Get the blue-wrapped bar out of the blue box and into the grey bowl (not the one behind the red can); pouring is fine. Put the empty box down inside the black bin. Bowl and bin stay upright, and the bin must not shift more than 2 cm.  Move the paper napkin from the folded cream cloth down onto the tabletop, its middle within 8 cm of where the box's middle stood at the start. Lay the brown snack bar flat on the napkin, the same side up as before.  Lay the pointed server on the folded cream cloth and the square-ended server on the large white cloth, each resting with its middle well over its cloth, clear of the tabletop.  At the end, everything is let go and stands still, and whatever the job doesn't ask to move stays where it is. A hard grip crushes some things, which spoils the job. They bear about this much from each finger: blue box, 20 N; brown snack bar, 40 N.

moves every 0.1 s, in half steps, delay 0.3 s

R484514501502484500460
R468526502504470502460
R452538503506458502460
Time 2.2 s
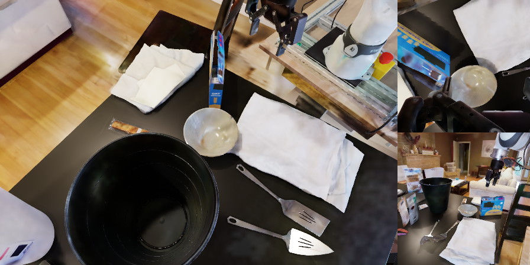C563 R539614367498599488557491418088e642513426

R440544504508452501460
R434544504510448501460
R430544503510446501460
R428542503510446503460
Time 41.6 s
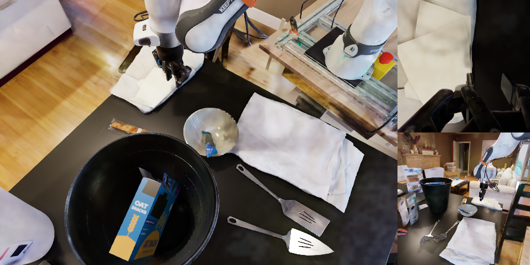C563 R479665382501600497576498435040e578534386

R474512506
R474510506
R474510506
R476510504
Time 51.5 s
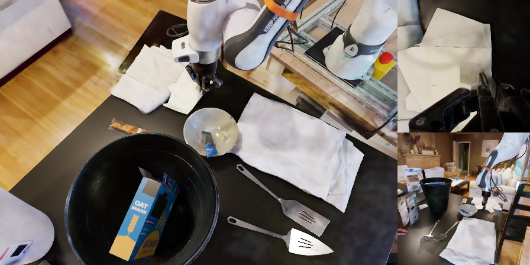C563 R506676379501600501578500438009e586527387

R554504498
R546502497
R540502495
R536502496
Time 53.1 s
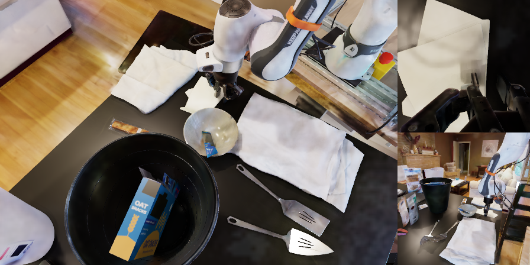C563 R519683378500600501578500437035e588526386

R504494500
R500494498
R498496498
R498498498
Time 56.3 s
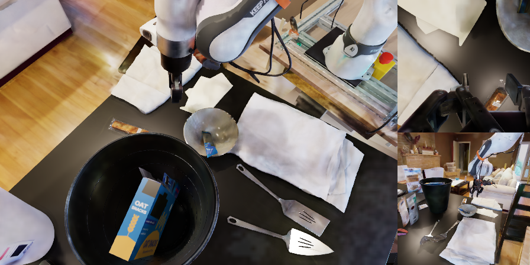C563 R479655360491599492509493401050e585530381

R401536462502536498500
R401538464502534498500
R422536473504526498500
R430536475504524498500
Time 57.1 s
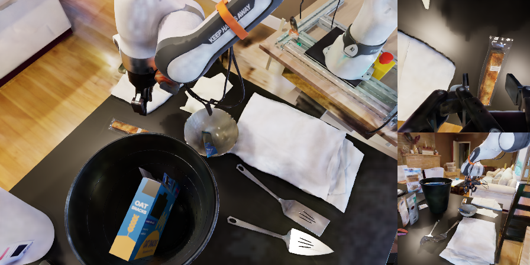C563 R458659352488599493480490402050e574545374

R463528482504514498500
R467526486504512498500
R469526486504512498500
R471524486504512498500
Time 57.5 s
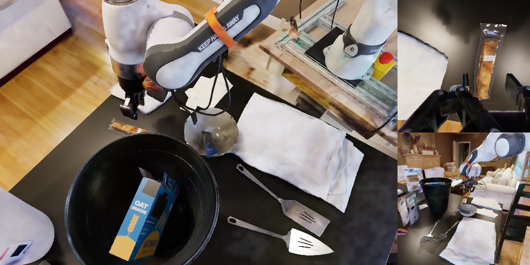C563 R453660350488599493474490404050e570550373

R473524488504510498500
R479524489506508498500
R483524491506506498500
R487522493506504498500
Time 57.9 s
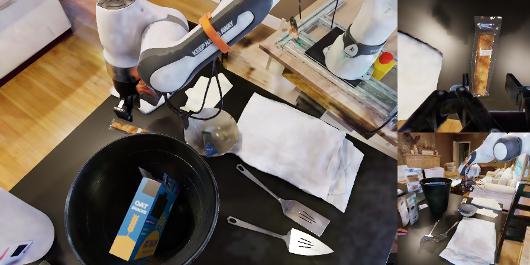C563 R450660349487599493470489405050e569553372

R492520495504504498500
R492520497504504498500
R494520496504504498500
R492518497
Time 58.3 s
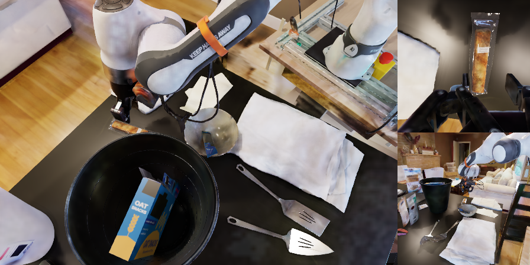C563 R449661348487599493469489405050e568554372

R494512496
R494506498
hold
R500496500
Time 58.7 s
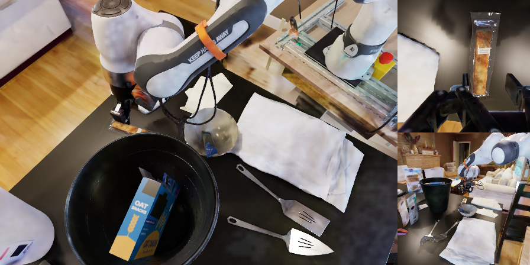C563 R448663348488599494467491406050e567556372

R502494500
R504496502
R504498502
R506498502
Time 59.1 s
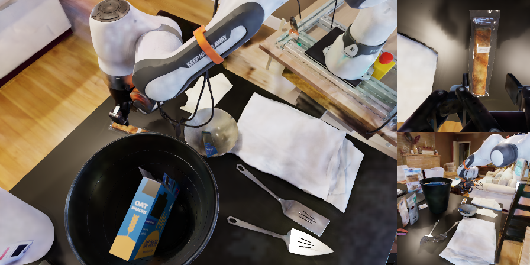C563 R447663347488599495467491406050e566558371

R506498502
R506498502
R506498502
R506498502
R506498502
R506498502
R506498502
R506498500
R504498500
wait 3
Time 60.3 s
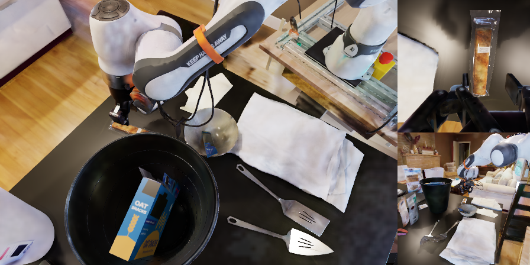C563 R448663348488599495467491406050e567558371

hold
hold
R496516498
R494532496
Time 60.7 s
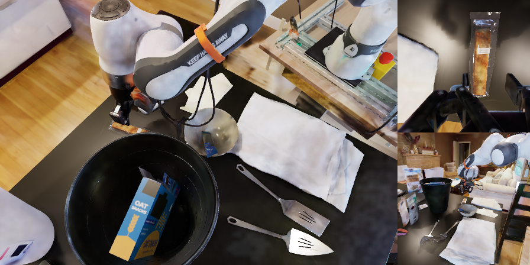C563 R448663348488599495467491406050e567557371

R491548493
R487560491
R479572491
R474574494
R472564494
R468556494
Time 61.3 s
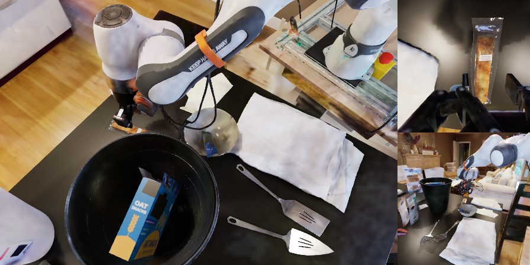C563 R450669347489599496468492406050e566559370

R465548492
R465542490
R465534490
R467532490496502504500
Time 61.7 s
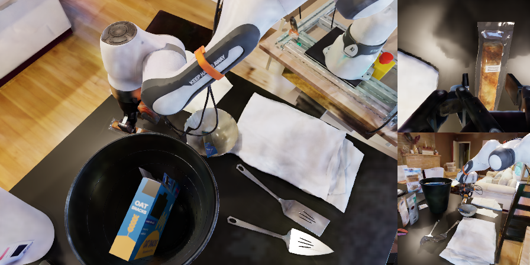C563 R450676347490599497468494405050e565563370

R467532490496502504500
R469532488496504504500
R469530490496504504500
R471530490496504504500
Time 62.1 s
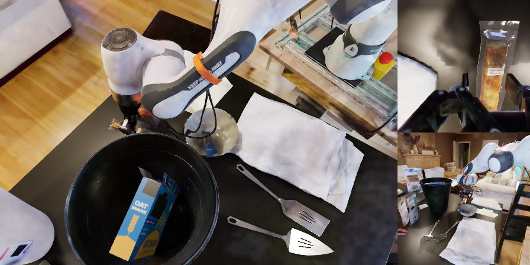C563 R449679347489599497468494405050e564566370

R471528490494502504500
R471524490494502504500
R471520492494502504500
R473518492494502504500
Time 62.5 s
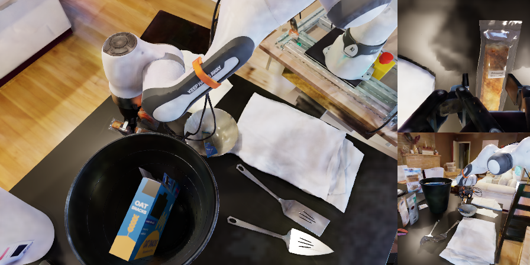C563 R449682347489599498468495405050e563568369

R473516492494502502500
R475516492494502502466
R475516492496502502466
R477514491496502502469
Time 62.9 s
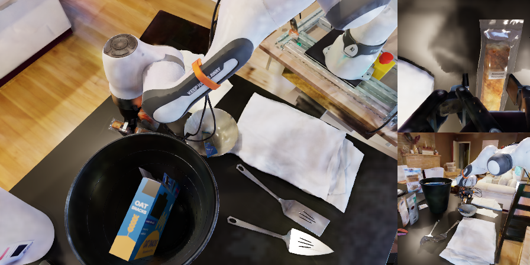C563 R449682347489599498468494405050e563569370

R481508489496502502479
R489506489496502502489
R495506492498500500489
R502506496500500500489
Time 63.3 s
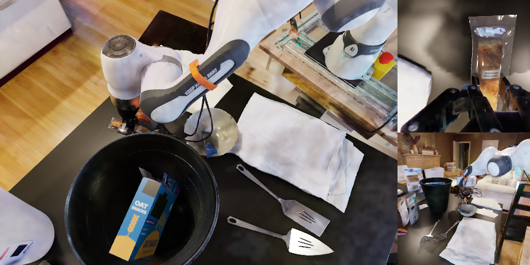C563 R446683347488599497468493406028e562570370

R504506498
R506506500
R506506500
R506506500
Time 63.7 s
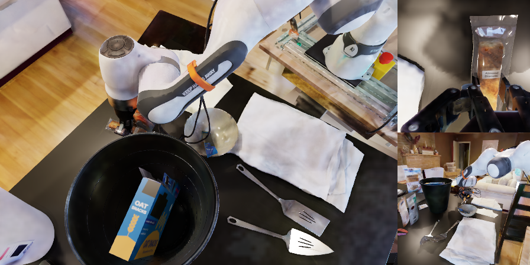C563 R445683346487599496467491406027e561571371

R506506500
R506506500
R506506502
R506506502
R506506502
R506506502
R506506502
R506506502
R512480503
R518456505
R524414506
R533374510
R554352522502488498490
R579348537504476496490
R581386539506476494490
R598420552505466492490
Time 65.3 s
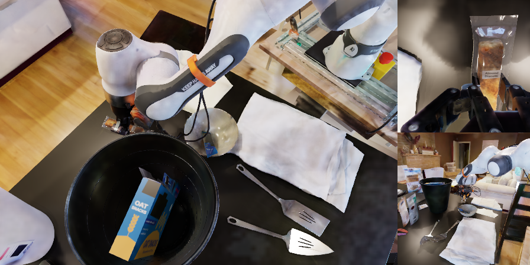C563 R443674345485599494468489406027e563566371

R608446559506456494490
R619460566506446494490
R625460566506442496490
R628462564504438498490
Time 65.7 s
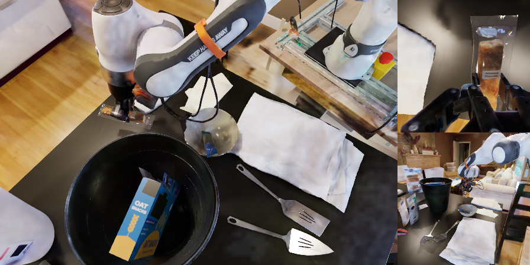C563 R449661349487599492481490402027e568553374

R630462561502438498490
R632470563500438498490
R633476565500438498490
R612478551500454500490
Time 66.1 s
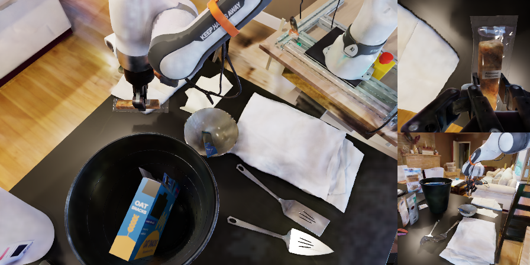C563 R460659357490599491507492401027e573543378

R609486549500454500490
R611494549500452500490
R603496543502458500490
R606504551502458502490
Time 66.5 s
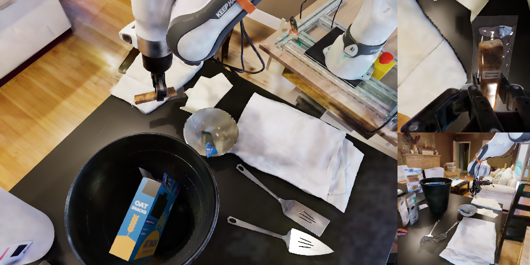C563 R471659365493599489530491405027e578534384

R610508553502456502490
R608510551500456502490
R612512553500456500490
R614514553500454500490
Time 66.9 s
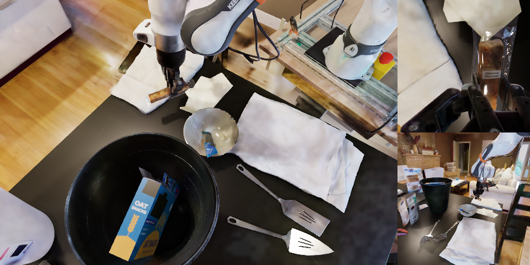C563 R481662370495599488547491412027e581530388

R611514549500456502490
R611522547498458502490
R605524543498462502490
R597524538498466502490
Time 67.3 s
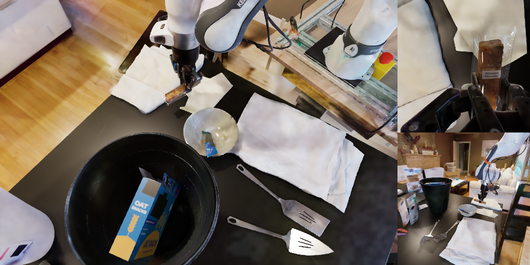C563 R491668378499599488563492423027e582528392

R578510525498474502490
R563508516496482502490
R553508509496488502490
R547512507496490502490
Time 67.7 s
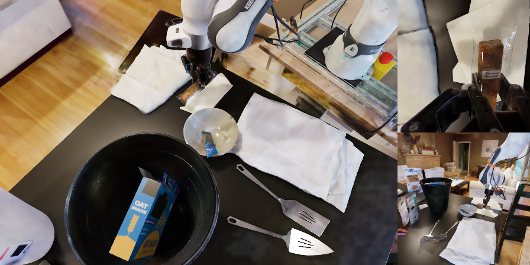C563 R500674384501599488573492432027e583527394

R543514509498492502490
R539512509500492502490
R535512508500492502490
R532512506500494502490
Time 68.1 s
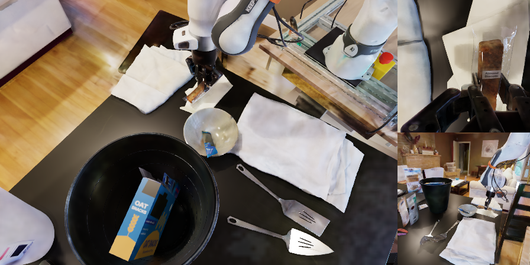C563 R503677385501599487575491435027e582527395

R532512506500494502490
R531512508500494502490
R531508508500494502490
R529502508500494502490
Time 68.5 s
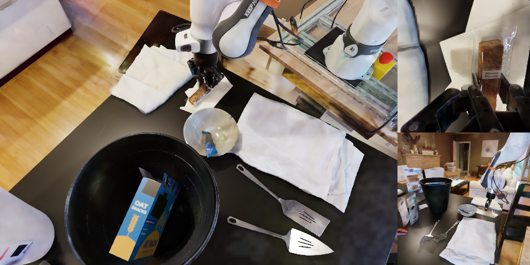C563 R504680385501599487575491435027e581528395

R528496506500494502490
R528496506500494502523
R528496506500494502523
R528494506500494500523
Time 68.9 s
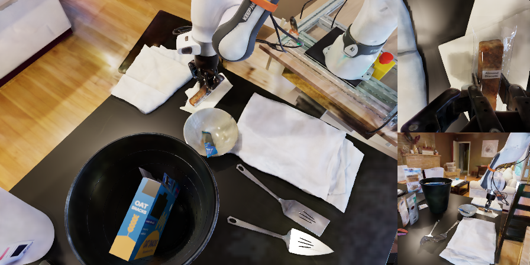C563 R505682385501599487575491435027e580529395

R524494506500496500513
R516492507
R510492503
R504492500
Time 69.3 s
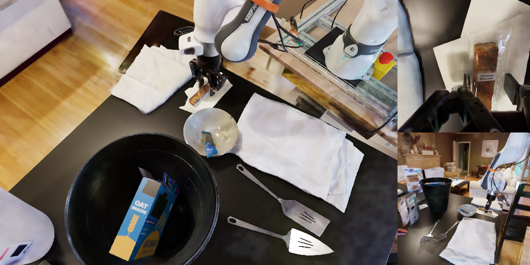C563 R507682386500599487577492437051e580529395

R498492496
R494494494
R494496496
R496500496
